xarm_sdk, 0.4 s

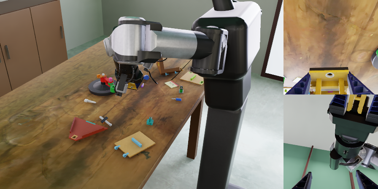R 361 11 246, 11 98 14, -96 14 -23, 57. L 346 126 133, 11 -41 -91, 99 16 5, 48. Camera -241 1130 788, 40 -76 -51, -88 -47 0
right.set_servo_cartesian([361.2, 10.9, 245.6, -59.2, 74.5, 23.5])
right.set_gripper_position(472)
left.set_servo_cartesian([346.3, 125.8, 133.1, 177.0, 24.8, 97.7])
left.set_gripper_position(394)

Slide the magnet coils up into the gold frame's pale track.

right.set_servo_cartesian([361.2, 10.9, 245.6, -59.2, 74.6, 23.5])
right.set_gripper_position(470)
left.set_servo_cartesian([324.0, 125.3, 82.4, 179.6, 18.5, 107.9])
left.set_gripper_position(26)
